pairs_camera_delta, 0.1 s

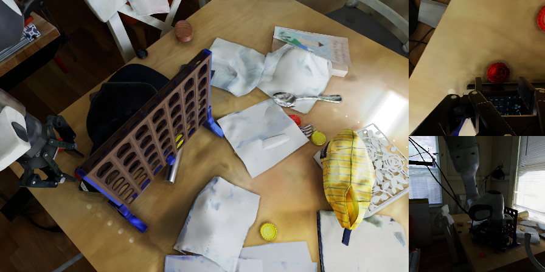R -269 63 535, 20 47 86, 12 -88 45, 49. Camera 548, 1 -45 -89

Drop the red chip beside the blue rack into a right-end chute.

position x=+0 y=+0 z=+2 rotation rx=+0.2 ry=-0.2 rz=+0.1 grip=-1
